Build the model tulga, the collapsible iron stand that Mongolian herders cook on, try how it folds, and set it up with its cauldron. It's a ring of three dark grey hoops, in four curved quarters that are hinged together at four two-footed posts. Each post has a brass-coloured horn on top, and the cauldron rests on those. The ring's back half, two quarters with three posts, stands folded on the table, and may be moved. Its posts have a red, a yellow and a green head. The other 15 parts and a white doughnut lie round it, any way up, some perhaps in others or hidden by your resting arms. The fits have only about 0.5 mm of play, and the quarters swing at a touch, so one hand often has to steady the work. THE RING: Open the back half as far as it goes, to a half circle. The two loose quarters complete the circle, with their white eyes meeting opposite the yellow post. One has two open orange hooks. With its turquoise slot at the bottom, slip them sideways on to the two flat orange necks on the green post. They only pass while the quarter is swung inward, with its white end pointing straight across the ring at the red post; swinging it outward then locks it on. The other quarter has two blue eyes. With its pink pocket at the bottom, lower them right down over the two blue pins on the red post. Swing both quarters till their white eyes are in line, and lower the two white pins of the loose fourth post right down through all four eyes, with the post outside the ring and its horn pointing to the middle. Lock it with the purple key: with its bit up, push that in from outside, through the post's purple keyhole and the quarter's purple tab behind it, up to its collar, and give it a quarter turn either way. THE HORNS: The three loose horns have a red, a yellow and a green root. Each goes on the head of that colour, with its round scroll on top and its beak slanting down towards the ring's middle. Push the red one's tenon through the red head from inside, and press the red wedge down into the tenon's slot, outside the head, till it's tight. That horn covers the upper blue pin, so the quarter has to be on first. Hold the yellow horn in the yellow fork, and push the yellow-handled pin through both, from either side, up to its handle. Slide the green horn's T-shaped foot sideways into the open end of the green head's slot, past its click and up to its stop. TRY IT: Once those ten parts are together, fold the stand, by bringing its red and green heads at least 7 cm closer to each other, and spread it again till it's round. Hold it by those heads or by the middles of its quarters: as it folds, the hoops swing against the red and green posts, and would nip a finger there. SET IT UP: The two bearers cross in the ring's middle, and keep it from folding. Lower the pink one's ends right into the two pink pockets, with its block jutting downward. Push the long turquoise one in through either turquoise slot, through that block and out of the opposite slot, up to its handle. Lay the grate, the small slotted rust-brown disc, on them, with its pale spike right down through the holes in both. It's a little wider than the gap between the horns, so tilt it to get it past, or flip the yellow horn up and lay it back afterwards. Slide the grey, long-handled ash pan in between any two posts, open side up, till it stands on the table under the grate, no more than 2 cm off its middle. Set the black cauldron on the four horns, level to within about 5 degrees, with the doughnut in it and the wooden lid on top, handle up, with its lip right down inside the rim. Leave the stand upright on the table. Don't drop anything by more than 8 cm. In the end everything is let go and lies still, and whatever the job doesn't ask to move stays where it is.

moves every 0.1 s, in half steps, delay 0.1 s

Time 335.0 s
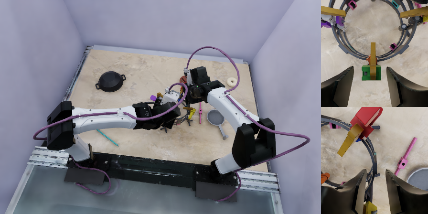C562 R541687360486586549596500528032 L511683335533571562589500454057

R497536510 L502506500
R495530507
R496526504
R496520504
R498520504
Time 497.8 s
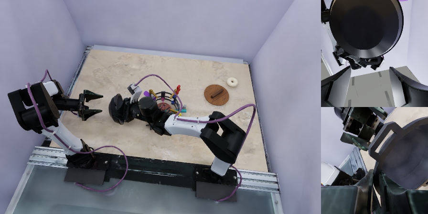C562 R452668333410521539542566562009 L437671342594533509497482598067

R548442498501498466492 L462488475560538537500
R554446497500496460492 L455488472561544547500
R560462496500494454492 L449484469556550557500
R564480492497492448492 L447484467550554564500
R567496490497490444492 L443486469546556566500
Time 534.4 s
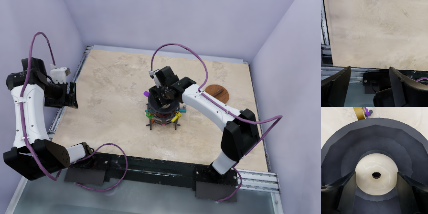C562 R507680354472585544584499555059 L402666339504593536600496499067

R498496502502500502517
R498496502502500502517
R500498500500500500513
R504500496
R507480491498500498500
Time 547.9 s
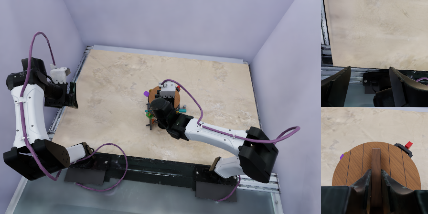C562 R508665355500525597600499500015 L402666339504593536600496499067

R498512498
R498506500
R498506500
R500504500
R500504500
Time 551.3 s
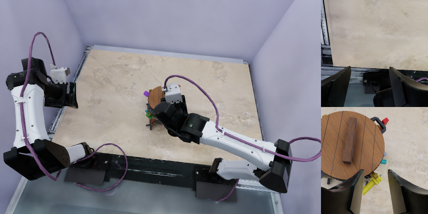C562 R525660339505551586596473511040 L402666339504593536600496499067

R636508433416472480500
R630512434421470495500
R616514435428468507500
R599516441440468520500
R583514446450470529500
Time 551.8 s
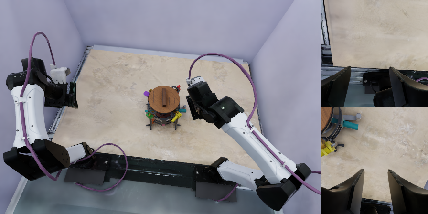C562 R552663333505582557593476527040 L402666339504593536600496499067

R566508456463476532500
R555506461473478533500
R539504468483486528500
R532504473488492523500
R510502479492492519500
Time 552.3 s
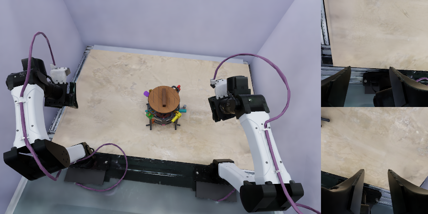C562 R569666330493590543595493529040 L402666339504593536600496499067

R496500482493492515500
R486500483495494513500
R484500483495494511500
R486500483495498509500
R488500483495498509500
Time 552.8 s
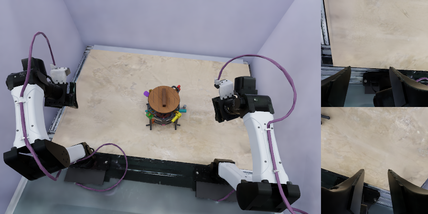C562 R570667329489590542595496532040 L402666339504593536600496499067

R491498485495500507500
R493498489497500506500
R497496492
R500496498
R500496502
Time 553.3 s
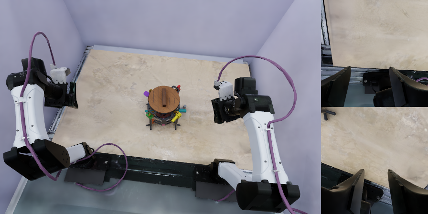C562 R568667327486591539595501533040 L402666339504593536600496499067

R500494502
R500494504
R500494504
R500496504
R500496504
R500496504
R500496504
R500496504
R500496504
R502496504 L521504510499484494460
R502496504 L542508522497470486460
L586518542494456476460
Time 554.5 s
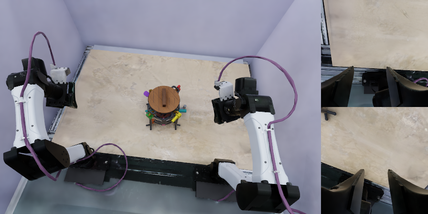C562 R568667327486591540595501533040 L405666339505593536600494502029

L614526558489448471484
L639536569483442467488
L649540572481438468500
L654538576479436470500
L656532580479434474500
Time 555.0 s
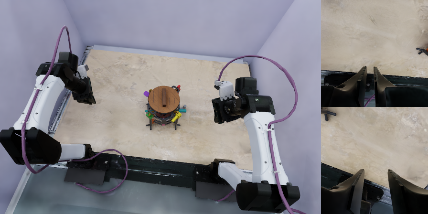C562 R568666327486590540595501533040 L431674348514596524595480525013

L656524584480434478500
L657518588480434482500
L654520584481436486500
L654522578479438490500
L641522571481444494500
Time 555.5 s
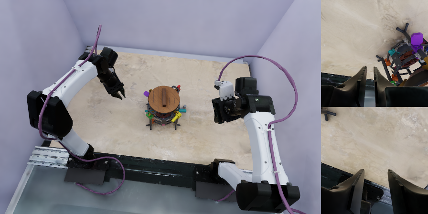C562 R568666327486590540595501533040 L459680360518598513582478552013

L629520564482450496500
L599514551488462499500
L576508539490474501500
L540502518492482503500
L514498505494488503500
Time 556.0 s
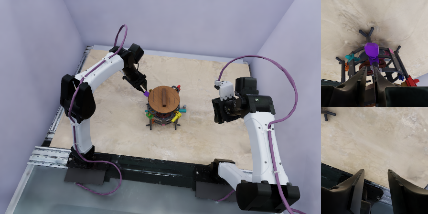C562 R569666327486590540595500532040 L484685373519598510569480570013

L498498496496492504500
L493498493496494504500
L493498495496496504500
L493498495496496504500
L493498495
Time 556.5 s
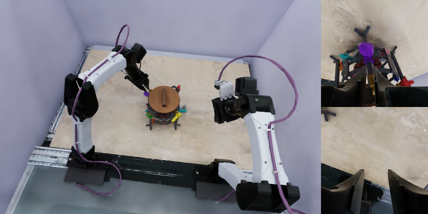C562 R569666327486590540595500532040 L484685373518598508566481572013

L496496498
hold
L500496502
hold
hold
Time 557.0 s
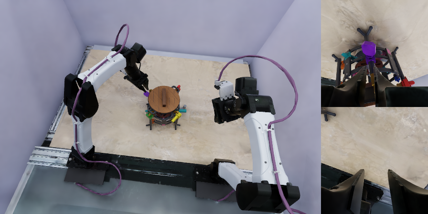C562 R569666327486590540595500532040 L484684372517598508566483573013

hold
L502514500496496502500
L502522498492494505500
L502526498492492505500
L502528498491492507500
L502526498489492507500
L502524496489492509500
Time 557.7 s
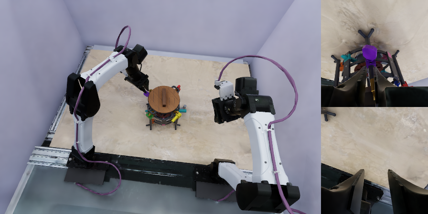C562 R569666327486590540595500532040 L484688372514599505563487576013

L500520496489494507500
L499516494489496509500
L497514494485498511500
L499512494485500511500
L497516490483500514500
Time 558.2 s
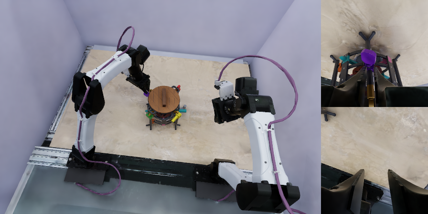C562 R569666327486590540595500532040 L485690374510599500562493578013

L493516485481500514500
L493512485481500514500
L491510485485500511500
L491508485487500509500
L490506483491500507500
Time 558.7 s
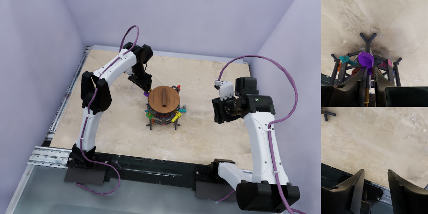C562 R569666327486590540595500532040 L485691373505600493562502578013

L493504487492500505500
L495506488494500505500
L495506490494500505500
L495506492
L498506496
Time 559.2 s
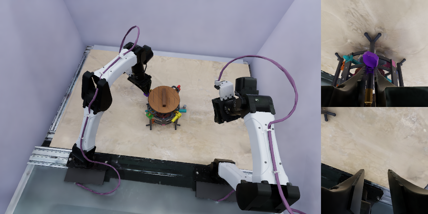C562 R569666327486590540595500532040 L485691372503600491562505578013

hold
hold
hold
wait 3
L496500504508500499500
L495500509516500497500
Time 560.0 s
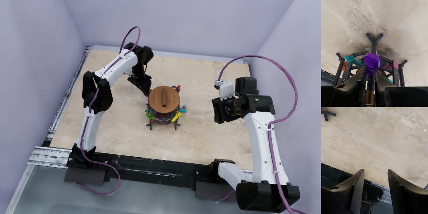C562 R569666327486590540595500532040 L484692372502599490562507578013

L493500513524502498500
L494492517530502495500
L496494520522502500500
L500498520514502503500
L502500518505500506500
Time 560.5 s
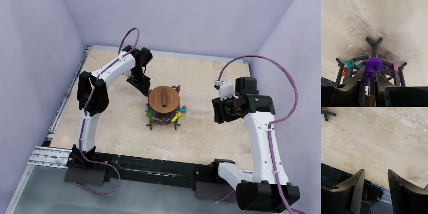C562 R569666327486590540595500532040 L483693372501600498563501578013

L503502514501500506500
L503506506
L498508496496502504500
L495504492
L497502494
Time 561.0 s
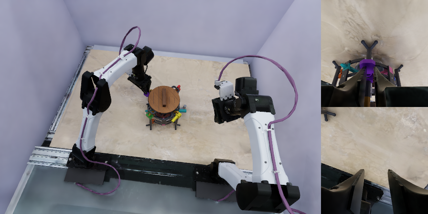C562 R569666327486590540595500532040 L484693375500600499563501578013

L497502494
L497502494
L498502496
L498502496
L498502496
L498502496
L498502496
L498502496
L498502496
L498502496
hold
L498502498
L498492500500500498500
L498480502501502494500
L497472506507506487500
L495462511514508479500
L471452495520528476500
L455442486526546473500
L427430475534572475500
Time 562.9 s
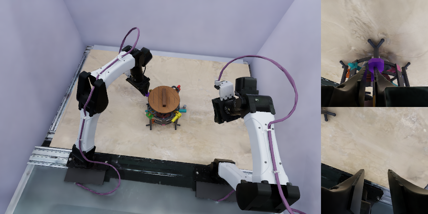C562 R569666327486590540595500532040 L480693370501600498569501572013

L413424468542590476500
L399428455546602480500
L397430451547606484500
L397436453549608489500
L399440455552608493500
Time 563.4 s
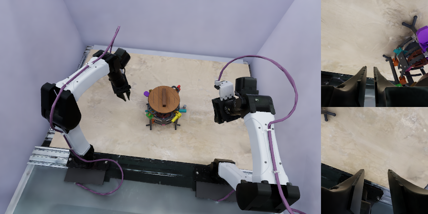C562 R569666327486590540595500532040 L459682357510599508595488529013

L399446451552606499500
L399446451553604503500
L412448460551592505500
L420454463545582508500
L441466473537560507500
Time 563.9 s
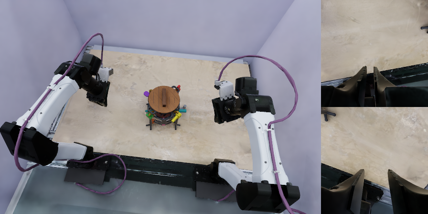C562 R569666327486590540595500532040 L436670343517595528594493467013

L456476482528542503500
L482486496520526498500
L499492506514516495500
L509496513509510493500
L511498515509506491500
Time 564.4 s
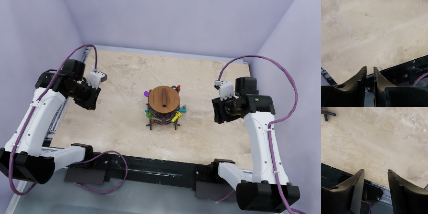C562 R569666327486590540595500532040 L429667339517593532587501451013

L512496517509504491500
L512496517509502491500
L512494519509502491500
L508494517509500493500
L505494516510500495500
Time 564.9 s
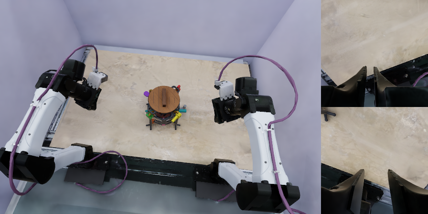C562 R569666327486590540595500532040 L430668340521592533586499449013

L503496510506500497500
L501496506
hold
hold
hold
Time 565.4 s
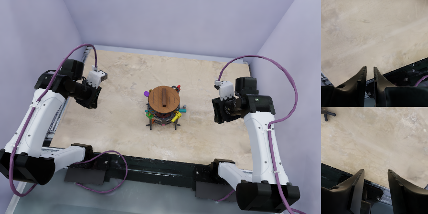C562 R569666327486590540595500532040 L431667341522591536586499449013

hold
L500500500500498500540
L500500500500498500540
L500500500500498500537
L500500500500500500510
L500500500500500500506
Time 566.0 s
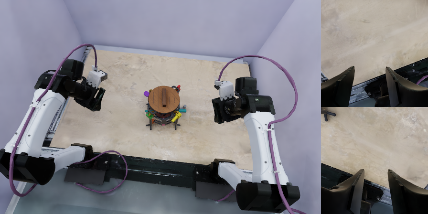C562 R569666327486590540595500532040 L431667341522591536586499449060

hold
hold
hold
hold
hold
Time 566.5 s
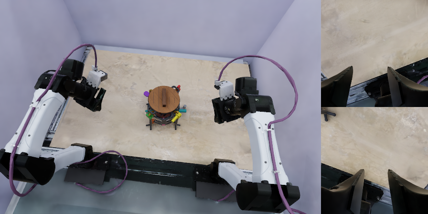C562 R569666327486590540595500532040 L431667341522591536586499449060

hold
hold
hold
hold
hold
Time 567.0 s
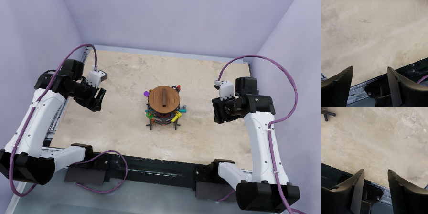C562 R569666327486590540595500532040 L431667341522591536586499449060

hold
hold
hold
hold
hold
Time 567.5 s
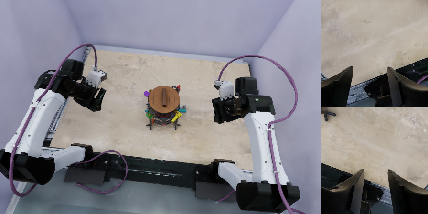C562 R569666327486590540595500532040 L431667341522591536586499449060

done
